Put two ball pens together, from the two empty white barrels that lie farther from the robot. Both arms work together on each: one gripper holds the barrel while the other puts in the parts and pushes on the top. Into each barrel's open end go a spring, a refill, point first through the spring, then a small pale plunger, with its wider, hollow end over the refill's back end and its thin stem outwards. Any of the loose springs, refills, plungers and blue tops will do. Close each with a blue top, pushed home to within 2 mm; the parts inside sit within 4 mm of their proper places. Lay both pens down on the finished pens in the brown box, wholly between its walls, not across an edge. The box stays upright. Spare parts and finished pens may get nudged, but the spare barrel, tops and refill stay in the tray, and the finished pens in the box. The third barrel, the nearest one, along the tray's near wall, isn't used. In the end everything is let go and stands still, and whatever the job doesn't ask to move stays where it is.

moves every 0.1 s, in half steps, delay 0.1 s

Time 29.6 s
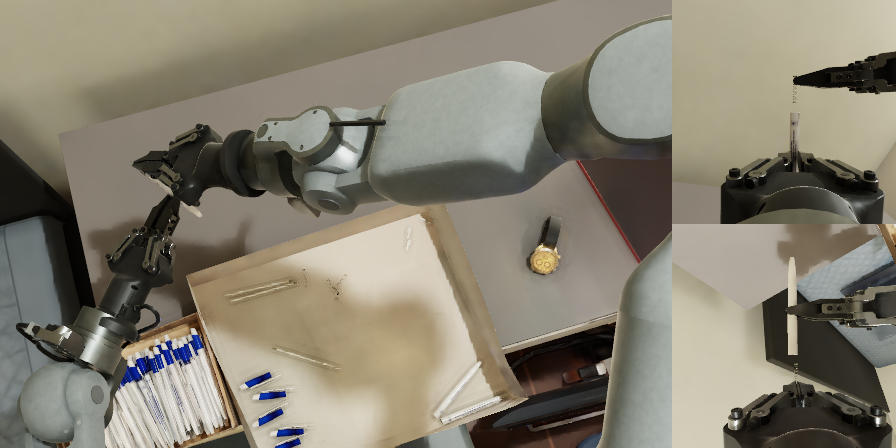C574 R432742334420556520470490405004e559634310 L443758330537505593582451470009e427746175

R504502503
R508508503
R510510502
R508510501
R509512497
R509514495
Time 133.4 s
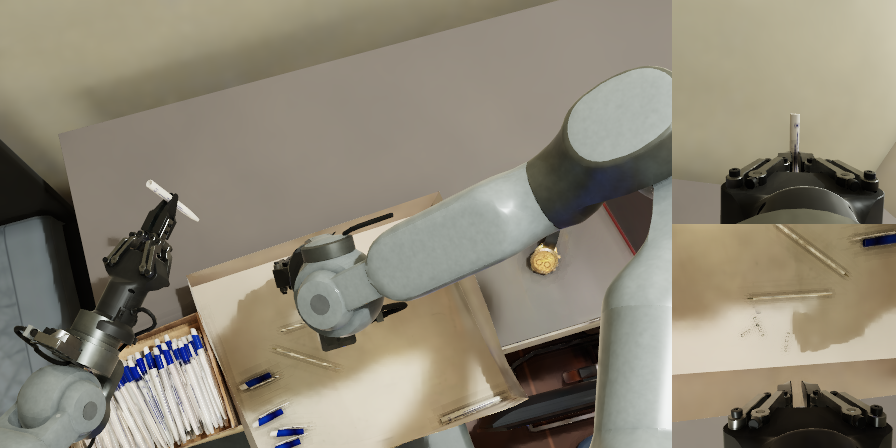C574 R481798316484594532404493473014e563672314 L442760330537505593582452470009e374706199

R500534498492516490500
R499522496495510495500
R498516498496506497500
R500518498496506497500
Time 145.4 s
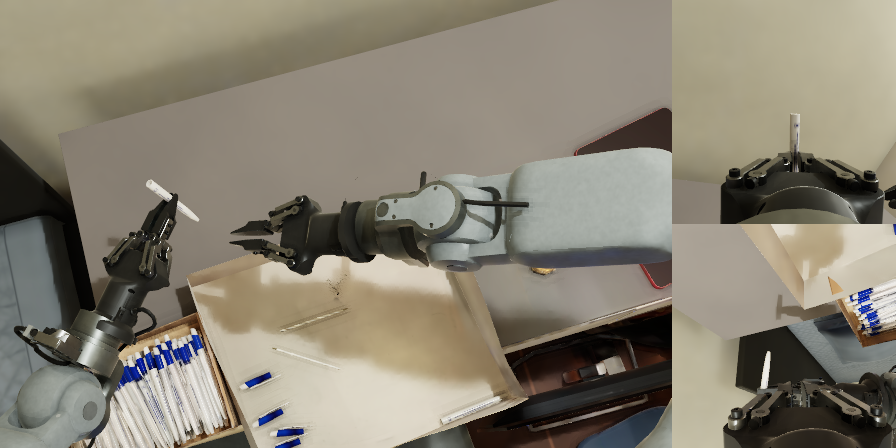C574 R462759313417555508491500400013e599662301 L442760330537505593582452470009e374706199

R536548468502486476500
R529542471501486480500
R527544472501486480500
R531554471502486478500
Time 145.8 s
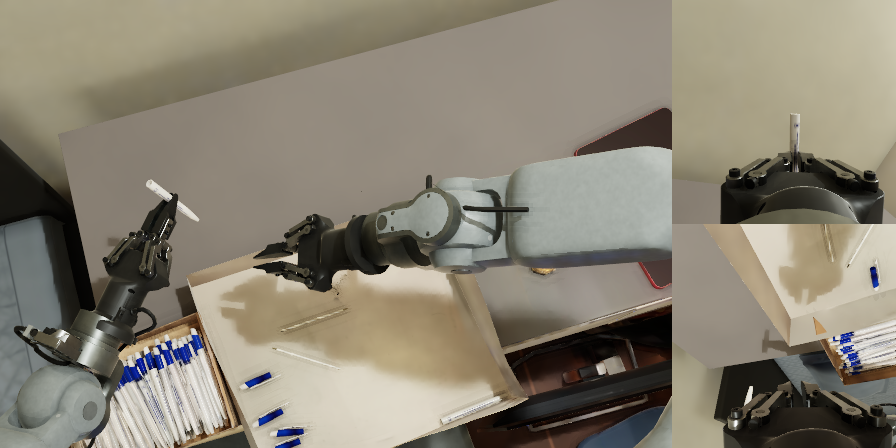C574 R469769307426568501500502400013e597660302 L442760330537505593582452470009e374706199

R527548474503486480500
R524550476504486478500
R526558476502484476500
R522552477501486480500
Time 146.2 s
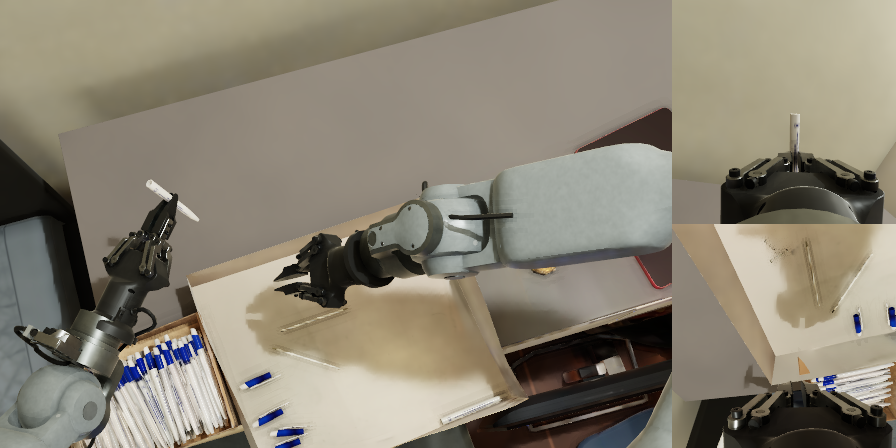C574 R475780302438578495511503401013e591659305 L442760330537505593582452470009e374706199

R520556481504486478500
R522566477502484476500
R516558478501486480500
R513556484501488480500
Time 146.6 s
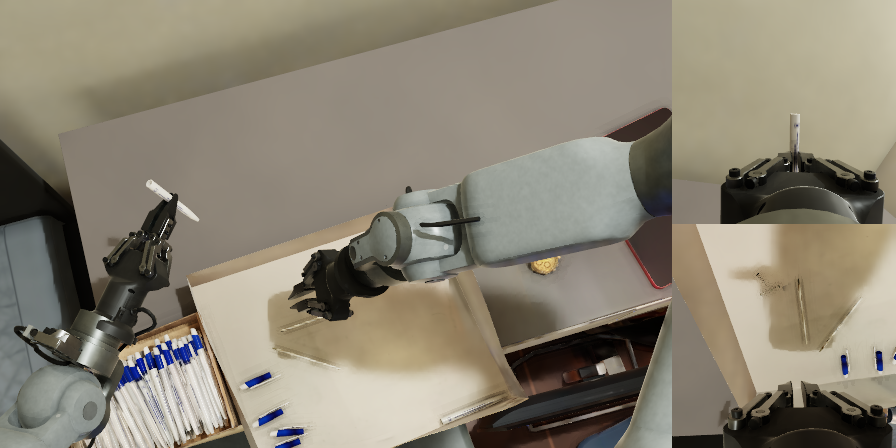C574 R479791298451587491521502402013e581659310 L442760330537505593582452470009e374706199

R510554488501488482500
R508548489501488484500
R508540491502492486500
R503524494501494492500
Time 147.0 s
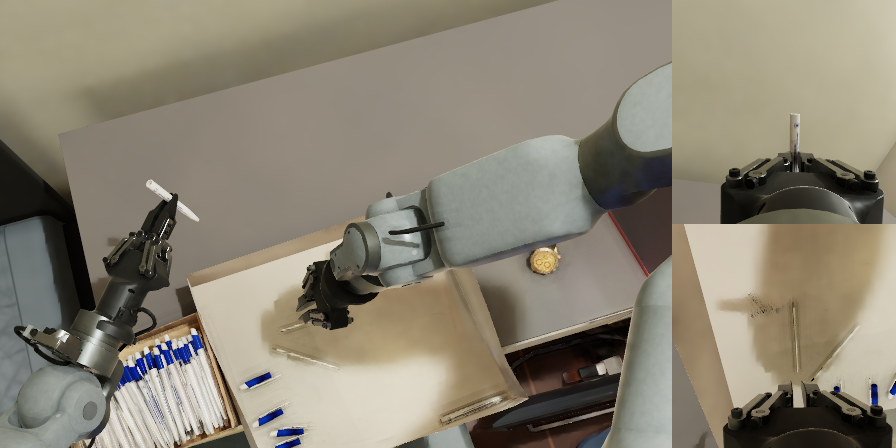C574 R481800297462592489528500404013e572662313 L442760330537505593582452470009e374706199

R503520496501496494500
R504520501
R502520498501498496500
R504518499
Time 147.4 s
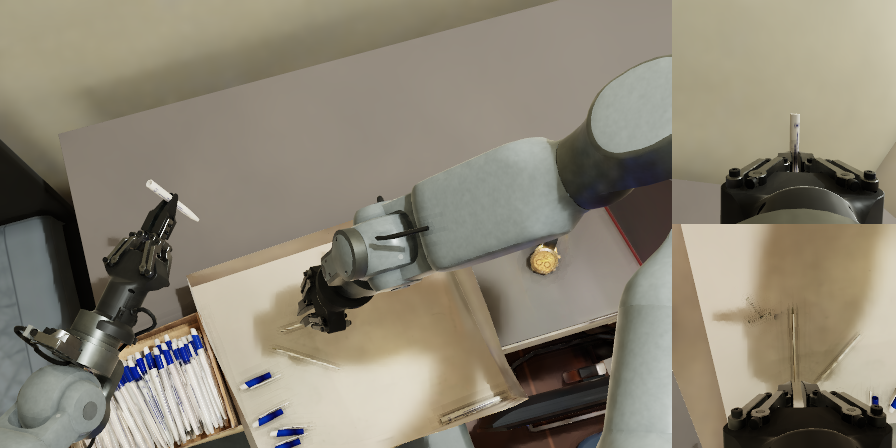C574 R481804296464593489529500404013e568663314 L442760330537505593582452470009e374706199

R502518498501498496500
R502518498499498496500
R502516498501496496500
R502510500
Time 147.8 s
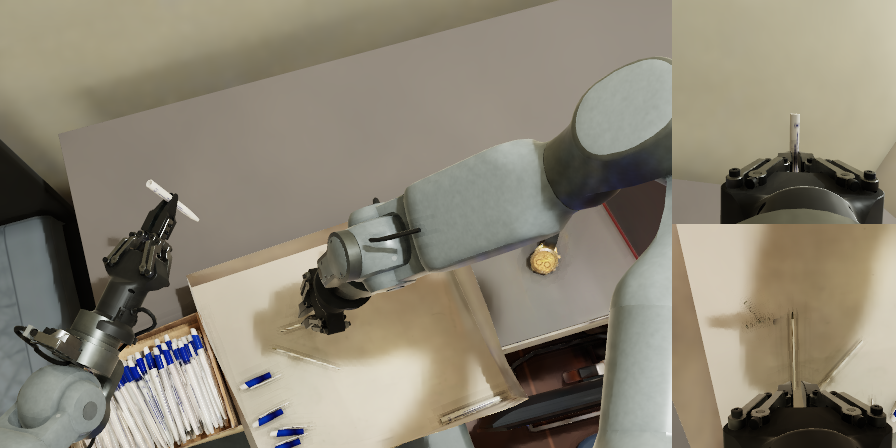C574 R481807296466593488531499405013e565665314 L442760330537505593582452470009e374706199

R502506498
R502504500
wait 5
R500512502
R497520504
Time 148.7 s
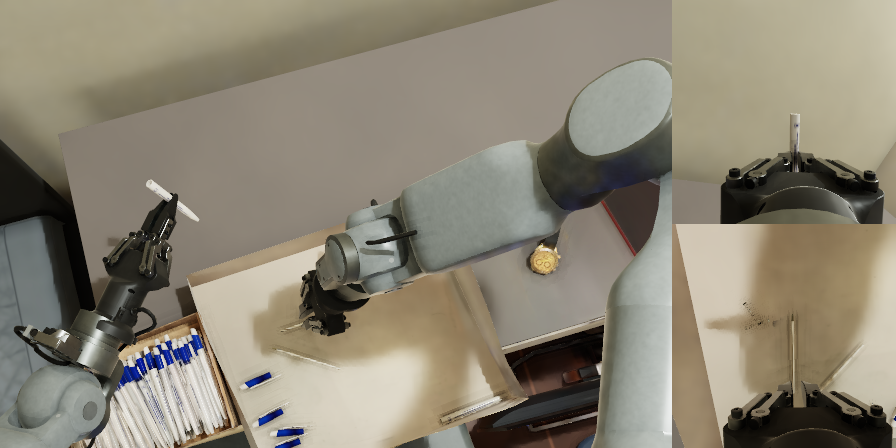C574 R481808296467594489531499405013e564666314 L442760330537505593582452470009e374706199

R498522502
R498518500
R498516498
R498514498
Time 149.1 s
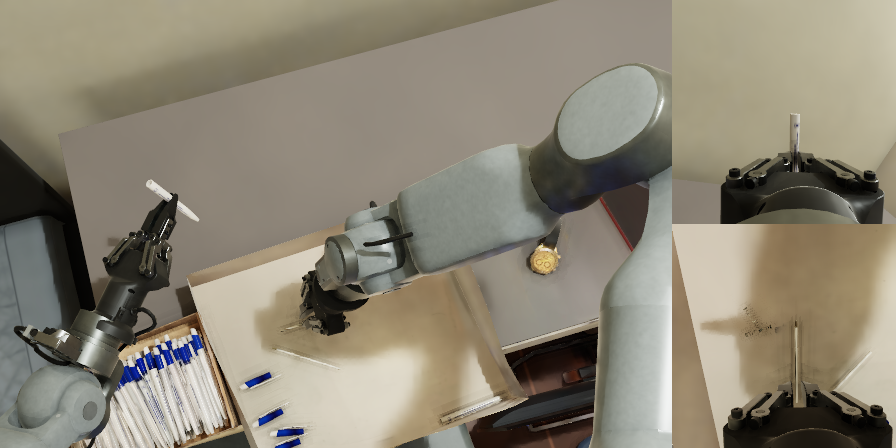C574 R481812296467594489531499405013e563668314 L442760330537505593582452470009e374706199

R498512498
R498510500
R498508500
R498508500
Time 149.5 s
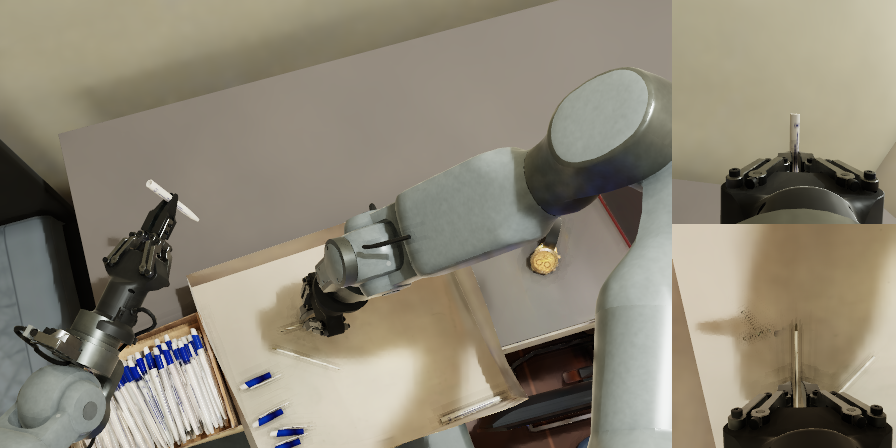C574 R481815296467594489531499405013e562670314 L442760330537505593582452470009e374706199

R498504500
hold
R500502498498500500488
R500502498498500500488
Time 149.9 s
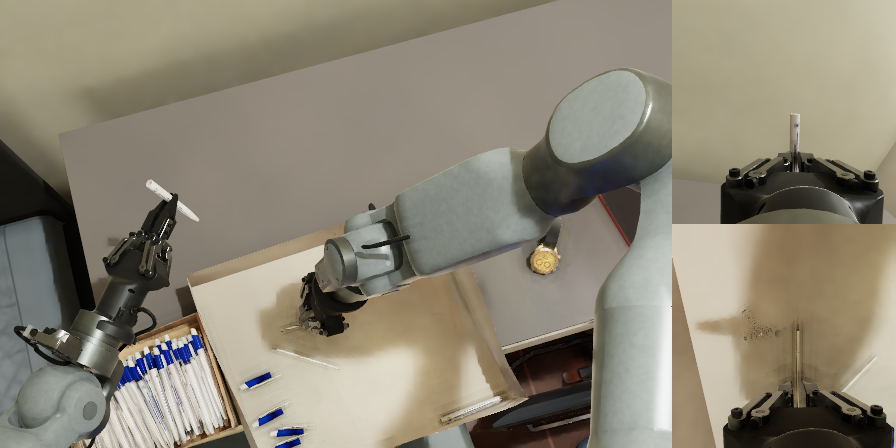C574 R481815297467594489531499405006e562670314 L442760330537505593582452470009e374706199

R501502496500500500494
hold
hold
hold
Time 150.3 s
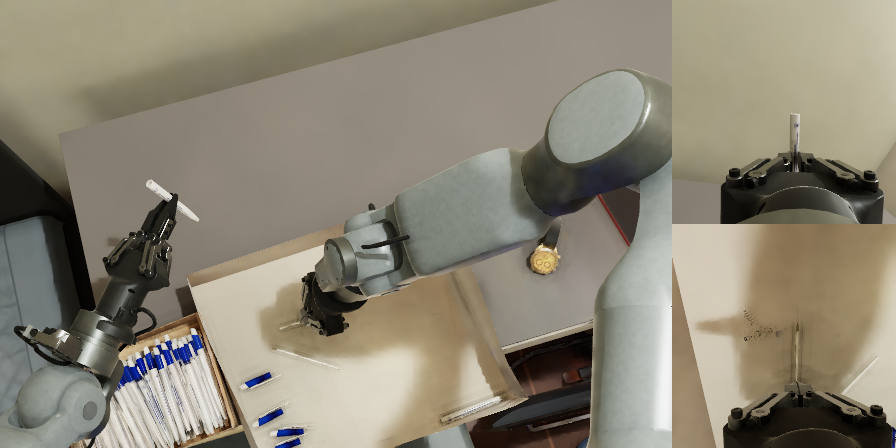C574 R481815297467594489531500405001e562670314 L442760330537505593582452470009e374706199

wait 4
R498470502
R495442503500500502500
R478408521499510518500
R470392531499518530500
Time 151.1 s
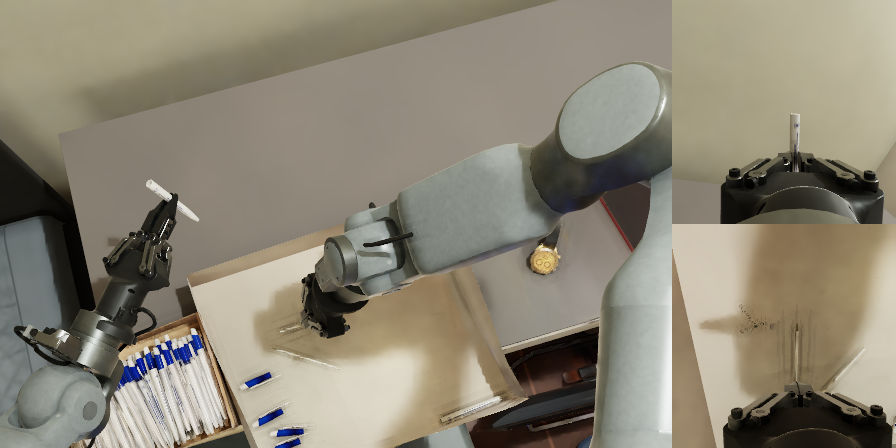C574 R479806295463592487530499405001e567665313 L442760330537505593582452470009e374706199

R467390539500520533500
R462392542498520532500
R453394547498522532500
R453396551500522533500
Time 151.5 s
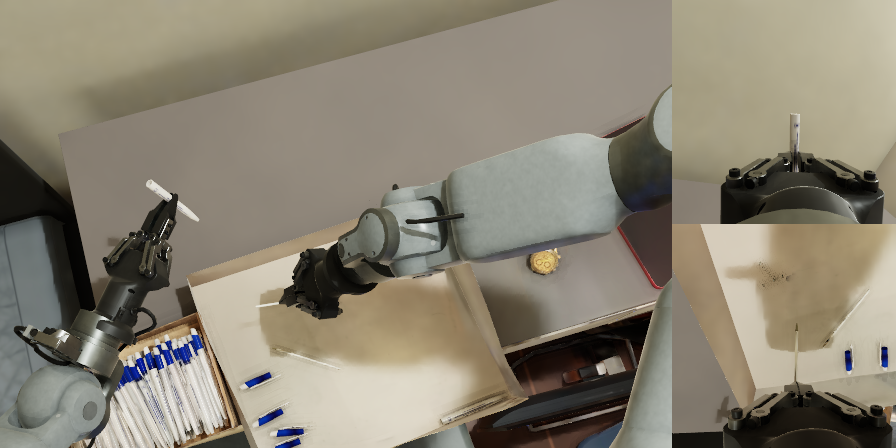C574 R472785302442581492516502401001e582660309 L442760330537505593582452470009e374706199

R449398550500520535500
R447402550498520534500
R446406554498520532500
R444408553500520533500
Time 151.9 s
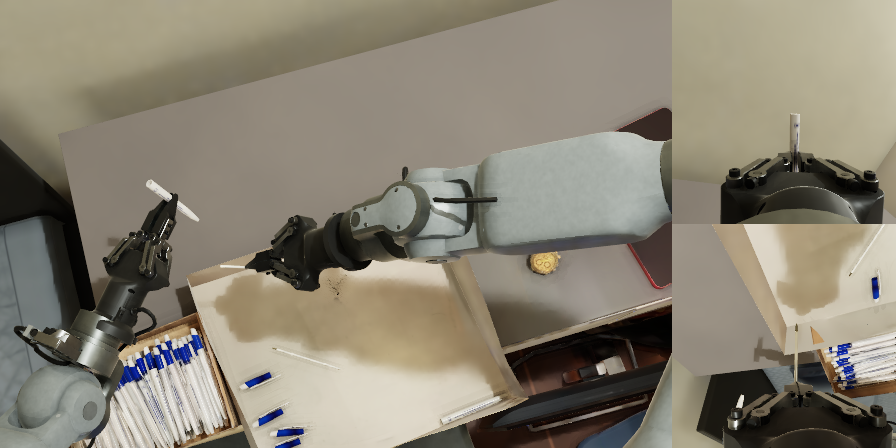C574 R461766310424565500502503400001e591660306 L442760330537505593582452470009e374706199

R442410551498520532500
R441414549498518532500
R438416552498518532500
R438420554498520532500
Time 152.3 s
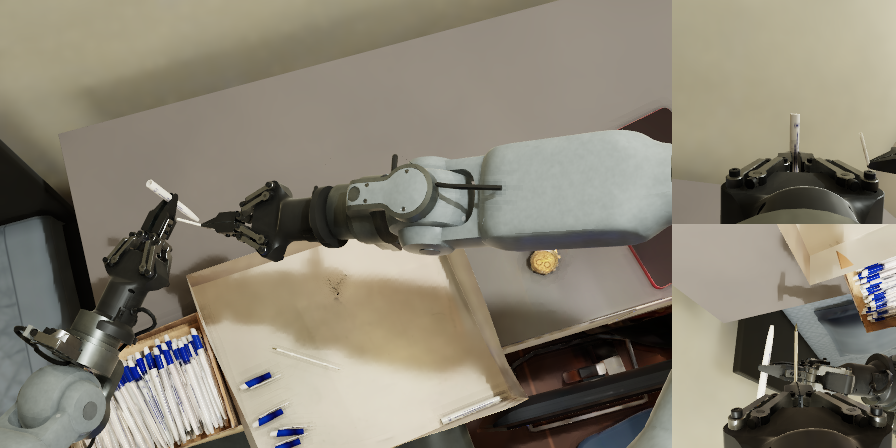C574 R449749320412546511488500401001e592663305 L442760330537505593582452470009e374706199

R432422553498520532500
R428426551498518532500
R438446542500514524500
R452466528499510516500
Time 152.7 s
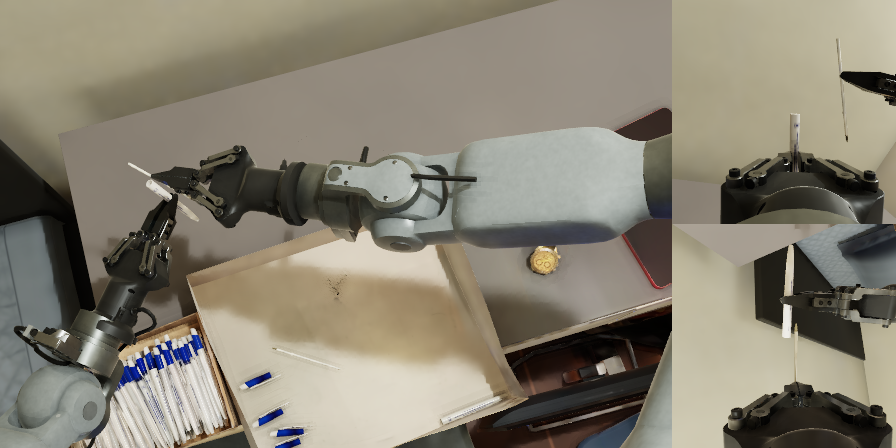C574 R436735330406527522475494403001e588668307 L442760330537505593582452470009e374706199

R464476522500506514500
R470478519500506512500
R479486519499506508500
R480492513499504506500
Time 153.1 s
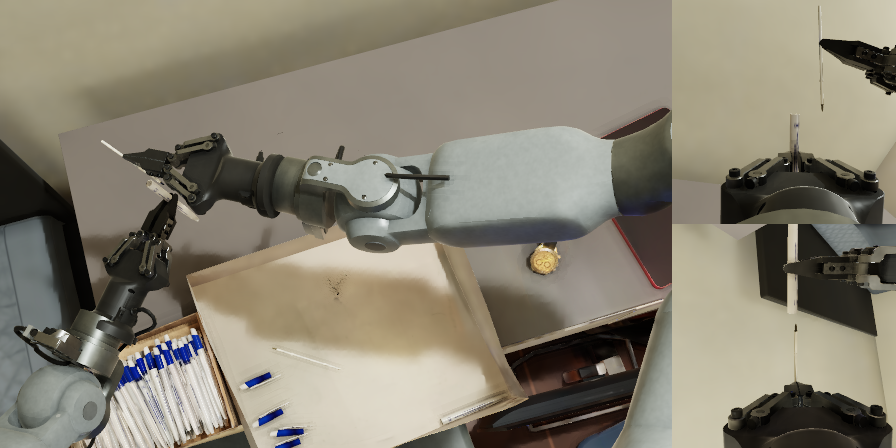C574 R430732333405520526472491404001e583671309 L442760330537505593582452470009e374706199

R483498513
R486500510501502504500
R486498512
R486502512
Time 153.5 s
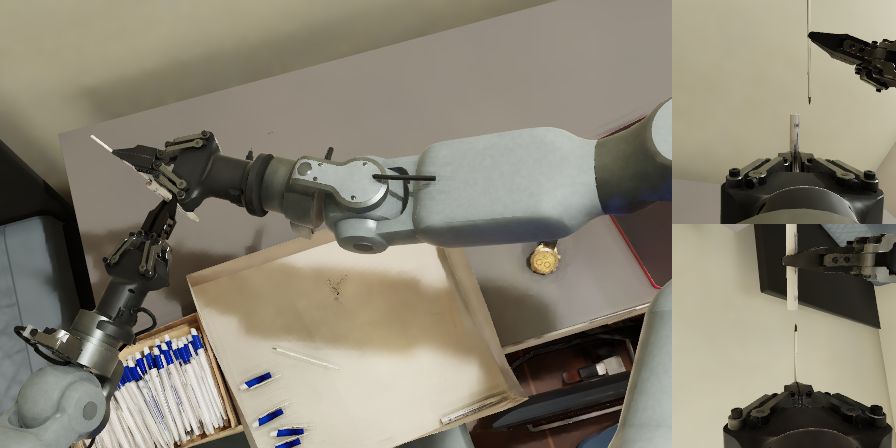C574 R427733334405518527471490405001e580673310 L442760330537505593582452470009e374706199

R484498511501502504500
R488496508
R495498505
R499492508
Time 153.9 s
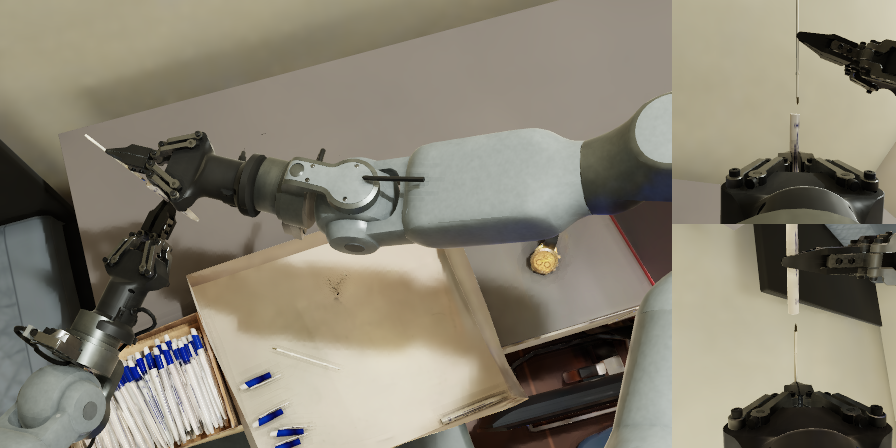C574 R425734335405517528471490405001e578674310 L442760330537505593582452470009e374706199

R499492508
R499492508
R499494504
R500496502
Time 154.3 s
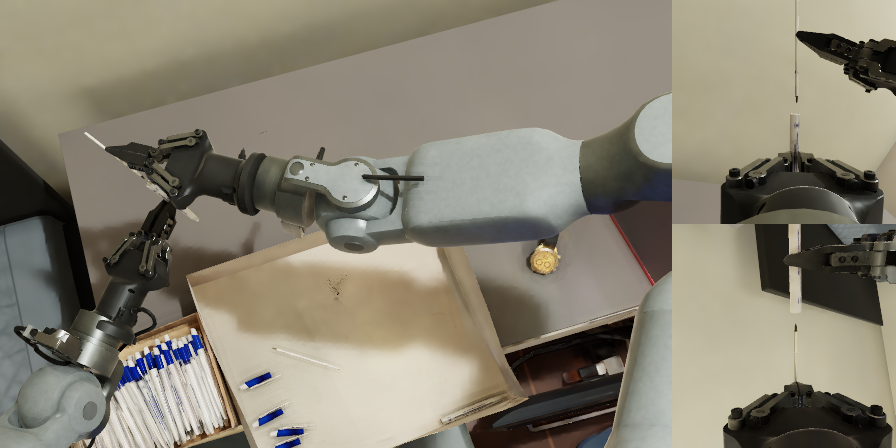C574 R425733336405516528470490405001e578674310 L442760330537505593582452470009e374706199

R500496502
hold
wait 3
R503508496
R505516493502500502500
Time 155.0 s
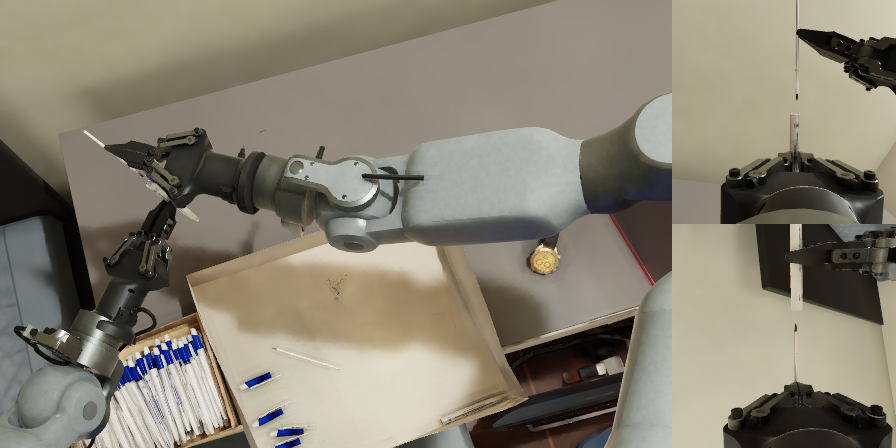C574 R425732336405515528470491405001e578675310 L442760330537505593582452470009e374706199

R507524493
R509528493
R513528494
R518534491e516530491
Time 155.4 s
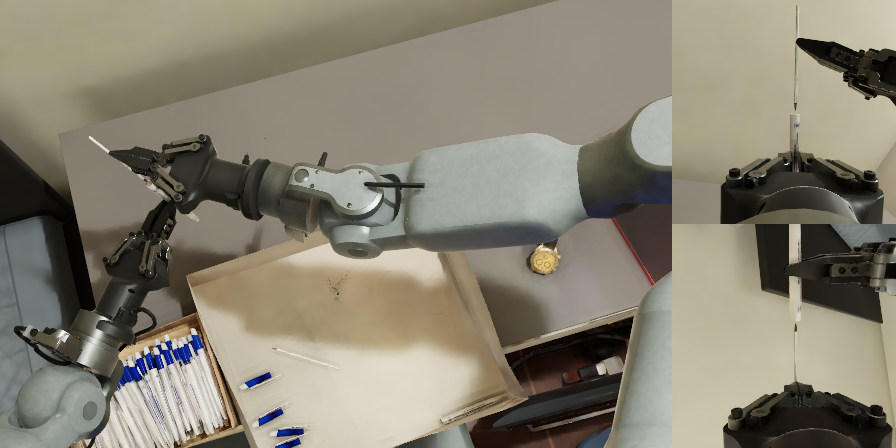C574 R426735334405514528471491405001e578677310 L442760330537505593582452470009e374706199

R522544492e518536487
R521542494
R513528496
R511524496
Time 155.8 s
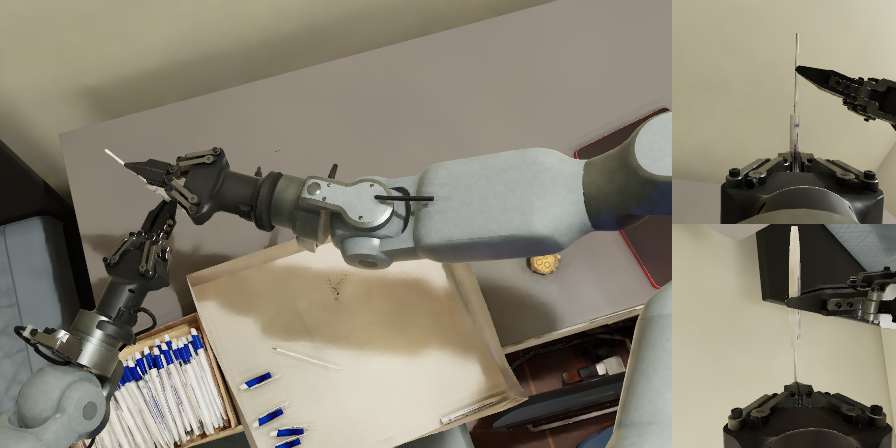C574 R429742333405514528470491405001e581682308 L442760330537505593582452470009e374706199

R511524494
R511526494500500500500e515530486
R509520495e515532486
R511520498
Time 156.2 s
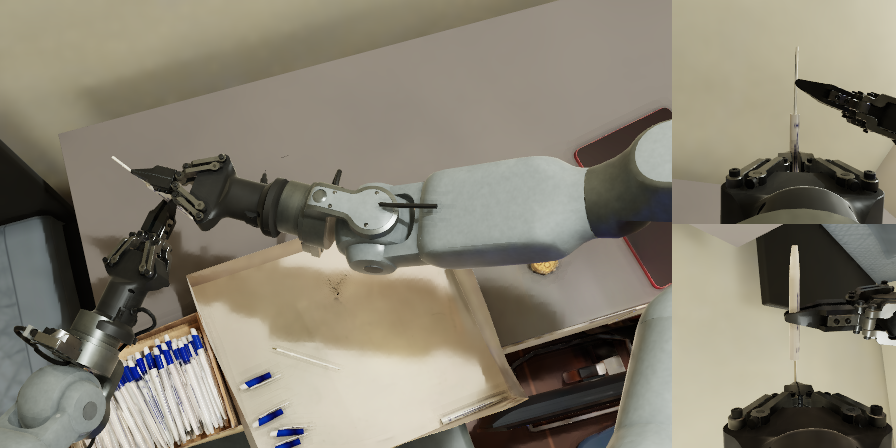C574 R431745332405514528471491405001e582685307 L442760330537505593582452470009e374706199

R509518497
R509518497500500500500
R509520497e510526488
R507518497e512528488
